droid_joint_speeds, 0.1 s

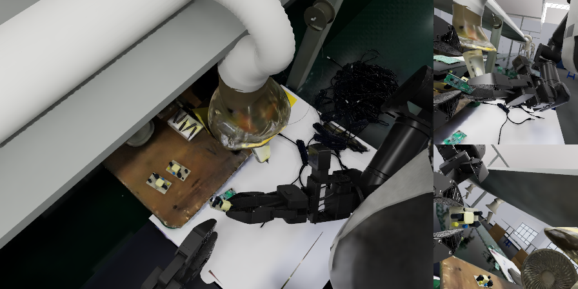R joints -26 -33 108 -102 -64 -58 -8, 265 108 197, 64 76 12, 56 -36 -74, 33. L joints 92 90 57 -109 -45 -49 32, 256 167 241, 11 -97 -20, -22 17 -96, 53. Camera 191 226 855, 27 -29 -92, -73 -69 0

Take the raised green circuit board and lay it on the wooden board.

[-0.32, 0.02, -0.10, -0.21, 0.67, 0.89, -1.33, 1.00, 0.15, -0.29, -0.14, -0.08, 1.08, 0.02, -0.90, 0.40]
